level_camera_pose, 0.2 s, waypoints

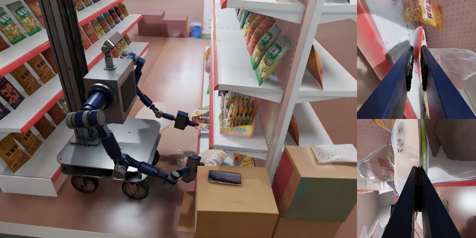R 148 1188 1228, 55 43 72, -26 90 -34, 0. L 144 1221 1695, 96 22 -20, 18 -97 -18, 9. Head 0 48. Camera 1288, 0 56 83, 100 0 0
R537797557555543572474590466000 L536805674596522480518403482009 E500500

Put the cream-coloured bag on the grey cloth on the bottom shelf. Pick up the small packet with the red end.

R539801560555543572473590466000 L536805674596521481518403482003
